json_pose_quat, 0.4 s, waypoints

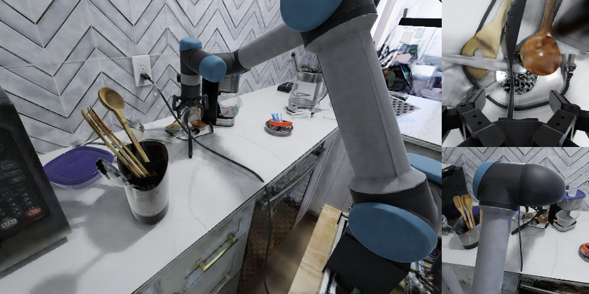R 734 38 87, 11 -8 -99, -52 -86 1, 85. Camera 75 566 464, 57 -63 -53, -72 -70 6
{"arm": {"position": [0.734, 0.038, 0.087], "rotation": [0.021, 0.961, -0.268, 0.065], "gripper": 0.085}}

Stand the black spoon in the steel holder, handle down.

{"arm": {"position": [0.738, 0.046, 0.035], "rotation": [0.021, 0.961, -0.268, 0.067], "gripper": 0.030}}
